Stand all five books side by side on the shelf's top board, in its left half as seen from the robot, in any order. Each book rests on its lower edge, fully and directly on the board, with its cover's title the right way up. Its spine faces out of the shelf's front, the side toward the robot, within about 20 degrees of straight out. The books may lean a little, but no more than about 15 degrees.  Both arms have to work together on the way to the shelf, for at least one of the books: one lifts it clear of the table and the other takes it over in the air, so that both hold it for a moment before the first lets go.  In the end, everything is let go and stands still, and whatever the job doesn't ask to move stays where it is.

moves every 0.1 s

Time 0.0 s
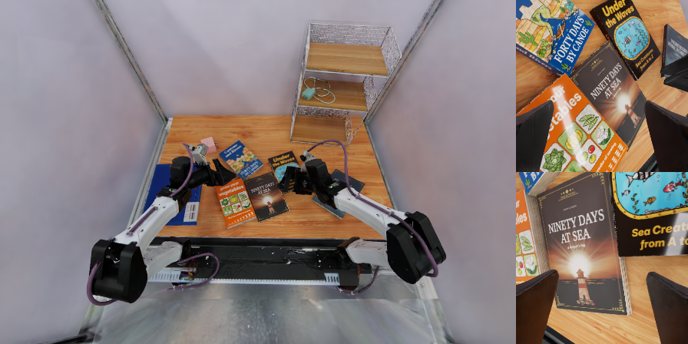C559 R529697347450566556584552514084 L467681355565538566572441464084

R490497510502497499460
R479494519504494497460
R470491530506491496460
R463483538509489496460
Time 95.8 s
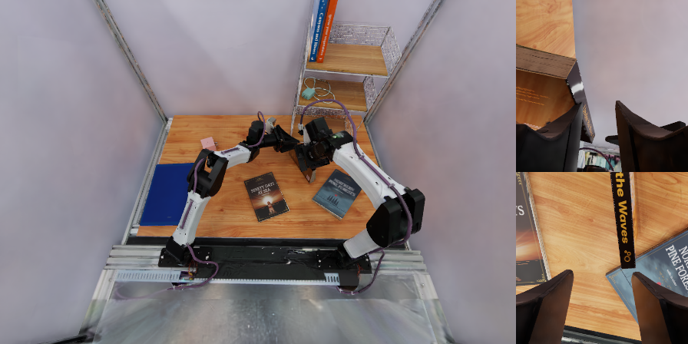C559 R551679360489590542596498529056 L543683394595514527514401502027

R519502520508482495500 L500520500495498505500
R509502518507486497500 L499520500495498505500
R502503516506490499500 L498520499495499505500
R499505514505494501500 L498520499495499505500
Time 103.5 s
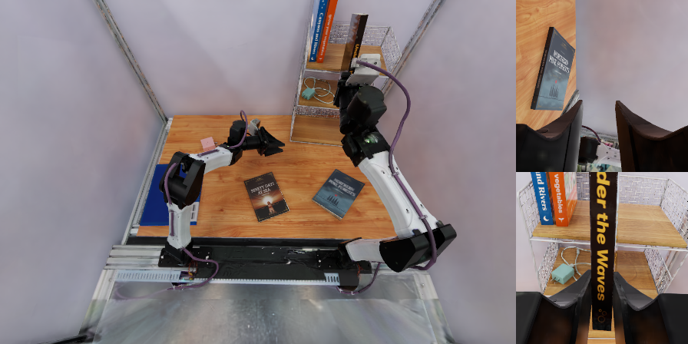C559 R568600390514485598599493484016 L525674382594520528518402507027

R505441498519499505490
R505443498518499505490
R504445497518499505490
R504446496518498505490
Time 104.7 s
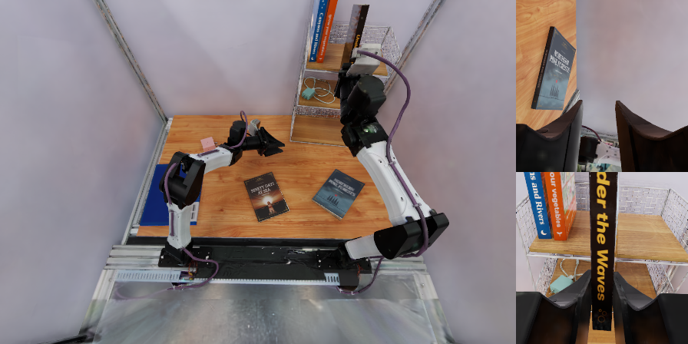C559 R569597396515483598599493484016 L525674382594520528519402507027

R503450487517499505490
R503460489514499504490
R502474492510499503490
R501487494505499501490
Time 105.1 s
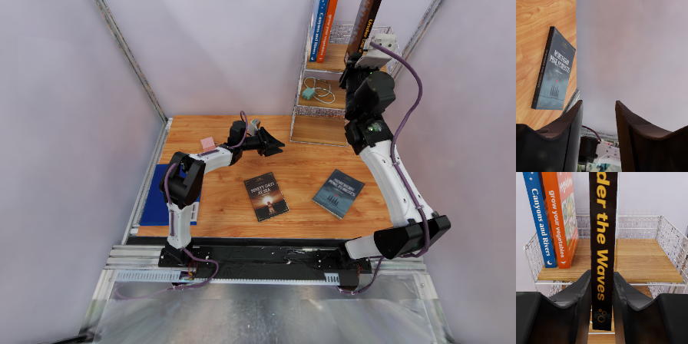C559 R569586394515471594599500484016 L525674382594520527519402507027

R500494496
R500498497
R500499497
R501499497
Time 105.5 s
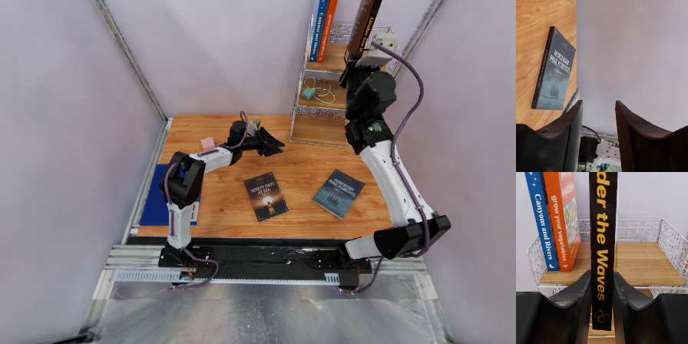C559 R569585394514470594599500485016 L525674382594520527519402507027

R501500497
R501500498
R501502499
R500504501
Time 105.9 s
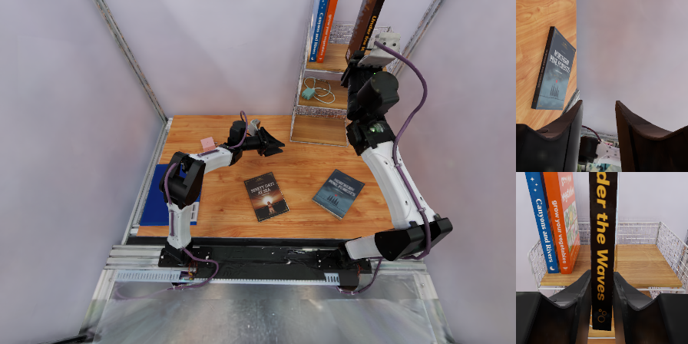C559 R569583392514468594599501485016 L525674382594520527519402507027

R500505502
R499505502
R499505502
R500505502
R500505502
R500504502
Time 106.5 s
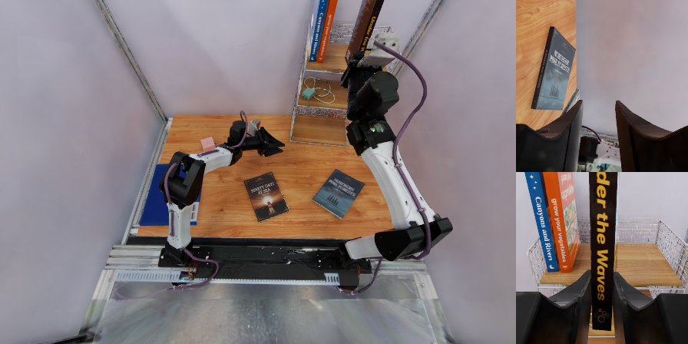C559 R570584392514469594599500485016 L525674382594520528519402507027

R500503502
R499503502
R500502502
R500502502
R496507514505500499490
R492512526510500498490
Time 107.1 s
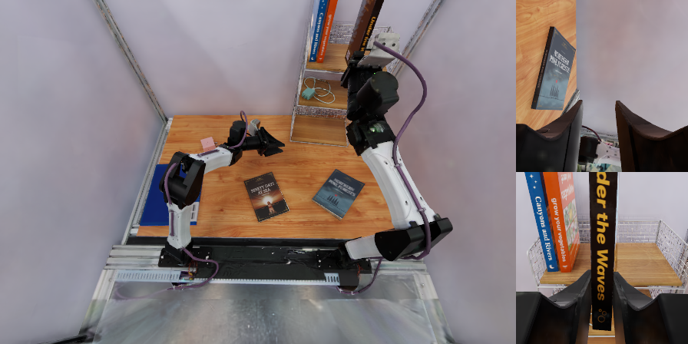C559 R569584392514469594599500485016 L525674382594520528519402507027

R489517539515499498490
R486523548516499497490
R485523551514499496490
R486515546513499497490
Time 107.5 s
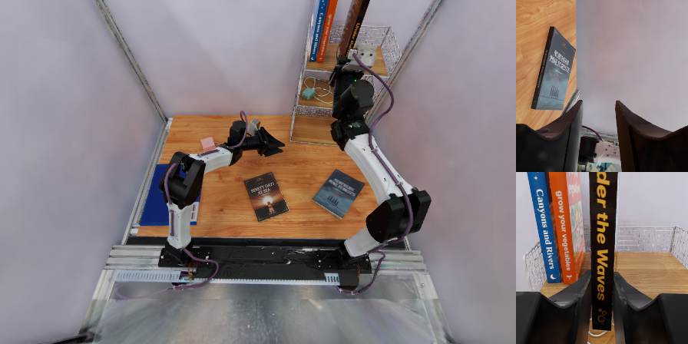C559 R566593407513459590599500485016 L525674382594520528519402507027

R488504541511499498490
R490493537510499499490
R493485533509499500490
R495485530508499500490
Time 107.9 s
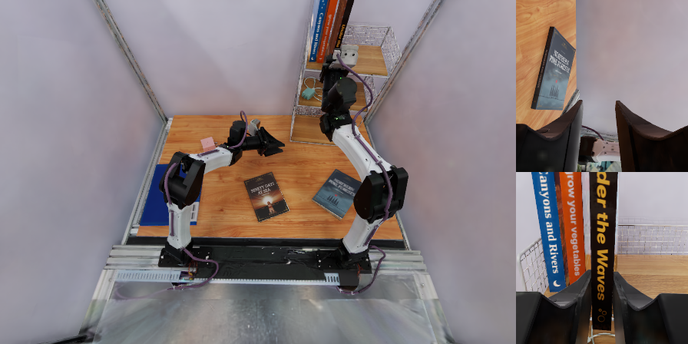C559 R563597421512456589599499486016 L525674382594520528519402507027

R496493527506500500490
R497503528503500500490
R497511523
R498515518
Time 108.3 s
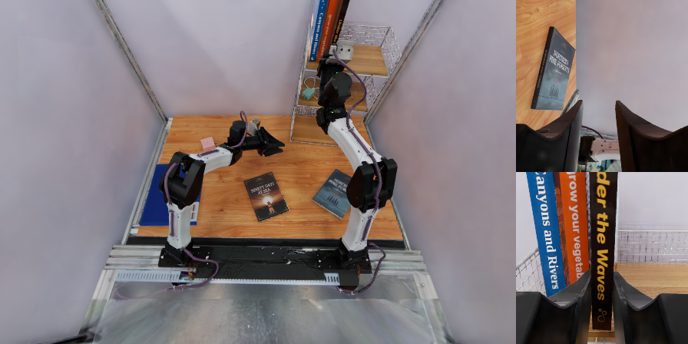C559 R562598428513454588599500486016 L525674382594520528519402507027

R499514510
R500510505
R500507502
R499510502
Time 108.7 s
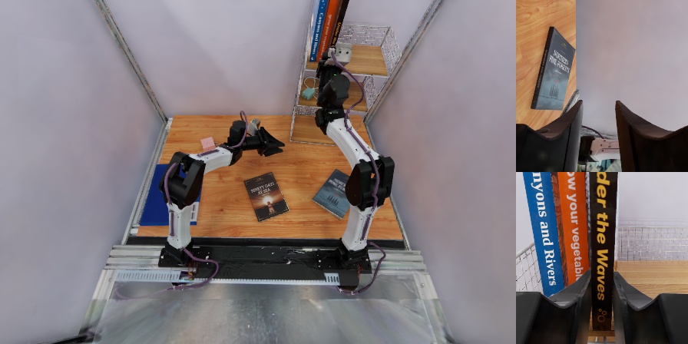C559 R562600429513453587599500485016 L525674382594520528519402507027

R499512503
R498512504
R498510504499499499515
R498509504499499499515
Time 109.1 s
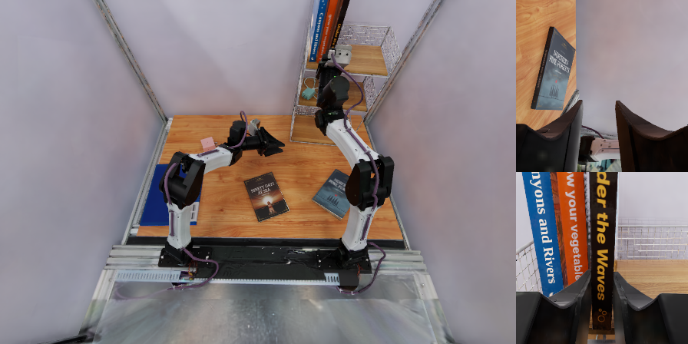C559 R562600429513452587599501485022 L525674382594520528519402507027

R498510504499499499513
R498515506496499499500
R499519508494500499500
R499521509493500499500
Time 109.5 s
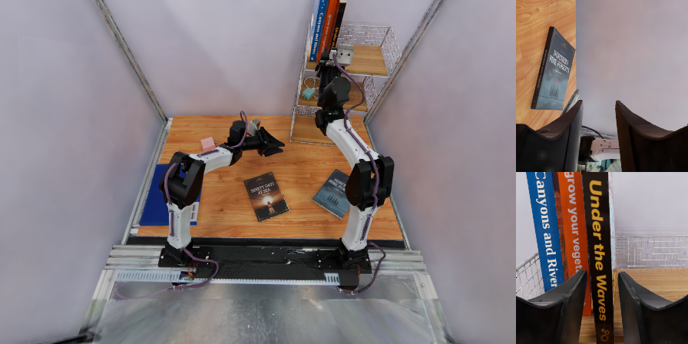C559 R562598428513448585599502486029 L525674382594520528519402507027

R499521508493500499500
R498520502493500499500
R497517494494500499500
R495508479497500499500
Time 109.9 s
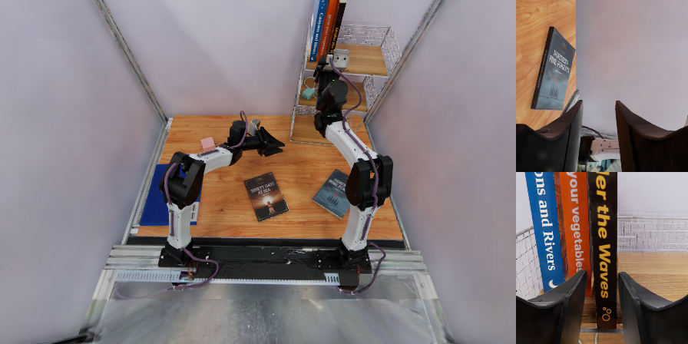C559 R562606429512454588599499486029 L525674382594520528519402507027

R494491463
R495480455
R493473454504501501500
R493470463505500502500
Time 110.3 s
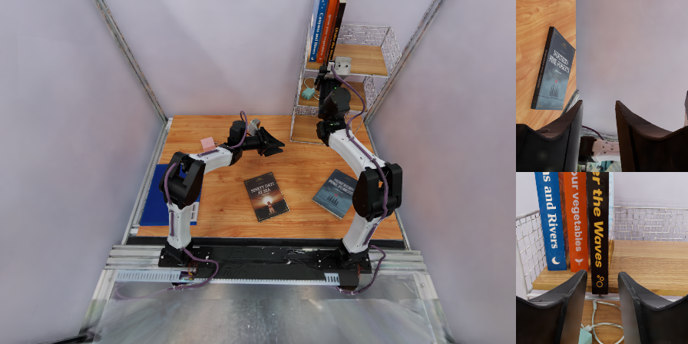C559 R562606420511457589599498487029 L525674382594520528519402507027

R495474473505501502500
R497481483504501502500
R498489490503501501500
R496491491502501501479
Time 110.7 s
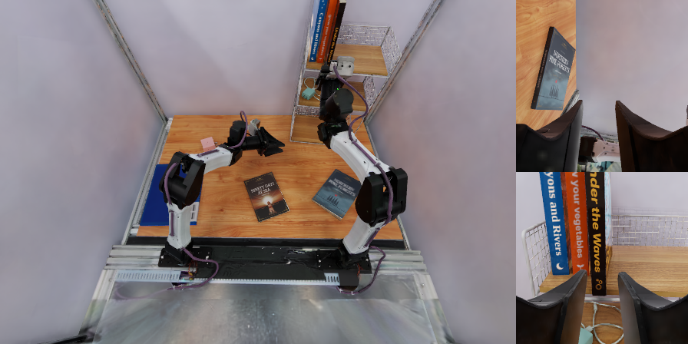C559 R562603417511455589599499487026 L525674382594520528519402507027

R496489491503501501479
R496487491503501501485
R497487491503501501500
R499488492503500501500
